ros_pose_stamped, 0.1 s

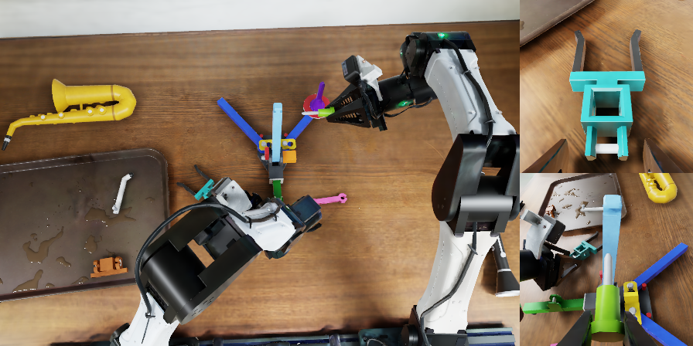R 412 -116 187, -6 91 -40, 99 -1 -16, 20. L 294 102 17, 57 60 -56, 73 -69 1, 45. Camera 27 35 890, 36 -1 -93, -4 -100 0
right_pose: {position: {x: 0.4123, y: -0.1159, z: 0.1871}, orientation: {x: -0.624, y: -0.558, z: -0.336, w: 0.431}}
right_gripper: {position: 0.0197}
left_pose: {position: {x: 0.2941, y: 0.1024, z: 0.0168}, orientation: {x: -0.810, y: -0.354, z: -0.431, w: 0.179}}
left_gripper: {position: 0.0455}

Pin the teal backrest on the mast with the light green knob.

right_pose: {position: {x: 0.4124, y: -0.1159, z: 0.1874}, orientation: {x: -0.624, y: -0.559, z: -0.337, w: 0.430}}
right_gripper: {position: 0.0071}
left_pose: {position: {x: 0.2964, y: 0.1059, z: 0.0173}, orientation: {x: -0.811, y: -0.351, z: -0.429, w: 0.186}}
left_gripper: {position: 0.0460}
